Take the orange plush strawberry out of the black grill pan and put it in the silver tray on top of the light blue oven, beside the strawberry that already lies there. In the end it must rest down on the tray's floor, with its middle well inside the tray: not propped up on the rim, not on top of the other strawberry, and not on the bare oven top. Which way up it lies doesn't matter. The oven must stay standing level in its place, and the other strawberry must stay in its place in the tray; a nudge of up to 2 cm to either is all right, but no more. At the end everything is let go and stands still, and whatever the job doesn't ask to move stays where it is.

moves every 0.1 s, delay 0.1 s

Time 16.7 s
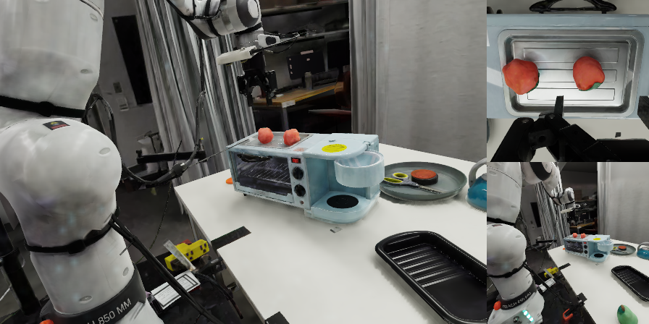C518 R508535486499600499426500567077e462450377

done
